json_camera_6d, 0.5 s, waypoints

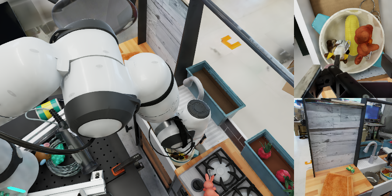R 158 208 1001, 2 52 86, 96 -26 14, 71. Camera 1080, 0 -52 -85
{"arm": {"position": [0.158, 0.208, 1.001], "rotation": [-0.290, -0.817, 0.498, 0.957, -0.257, 0.135], "gripper": 0.071}}

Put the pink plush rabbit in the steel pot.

{"arm": {"position": [0.233, 0.283, 0.842], "rotation": [-0.155, -0.843, 0.514, 0.988, -0.131, 0.083], "gripper": 0.074}}
